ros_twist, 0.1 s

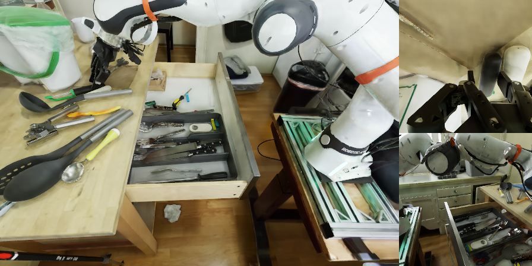R 875 -200 27, 52 28 -81, -54 84 -5, 40. Camera 486 372 419, -3 -66 -75, -100 -2 5

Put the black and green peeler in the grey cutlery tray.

twist: {linear: {x: -0.002, y: -0.009, z: 0.004}, angular: {x: -0.02, y: -0.04, z: 0.02}}
gripper: {position: 0.039}
